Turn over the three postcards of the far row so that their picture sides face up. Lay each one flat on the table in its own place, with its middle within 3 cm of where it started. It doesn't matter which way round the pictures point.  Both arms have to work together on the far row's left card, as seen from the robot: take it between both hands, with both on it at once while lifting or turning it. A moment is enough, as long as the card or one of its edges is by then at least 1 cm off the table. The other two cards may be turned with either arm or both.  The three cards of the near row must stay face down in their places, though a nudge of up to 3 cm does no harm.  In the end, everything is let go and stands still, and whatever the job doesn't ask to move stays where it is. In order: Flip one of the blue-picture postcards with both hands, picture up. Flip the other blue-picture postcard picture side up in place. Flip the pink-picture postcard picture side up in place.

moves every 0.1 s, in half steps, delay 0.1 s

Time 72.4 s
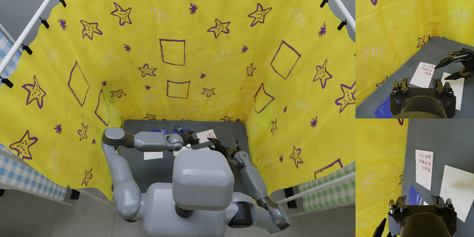C559 R559843407446555563516581444069e623785272 L538823411552568552561513422061e420734361

done
